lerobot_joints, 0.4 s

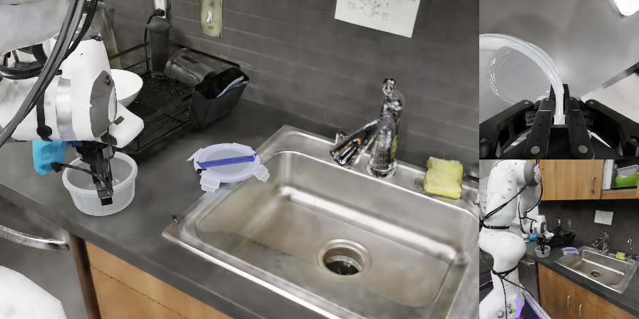R joints 13 13 20 -141 -9 160 75, 416 290 177, 6 9 -99, -58 -81 -11, 11. Camera -92 -394 818, 67 48 -56, 59 -81 0
{"j1.pos": 12.8, "j2.pos": 12.8, "j3.pos": 19.9, "j4.pos": -141.4, "j5.pos": -8.7, "j6.pos": 159.8, "j7.pos": 75.3, "grip.pos": 12}

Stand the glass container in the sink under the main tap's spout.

{"j1.pos": 6.3, "j2.pos": 2.2, "j3.pos": 21.3, "j4.pos": -149.7, "j5.pos": 3.0, "j6.pos": 158.0, "j7.pos": 58.2, "grip.pos": 0}
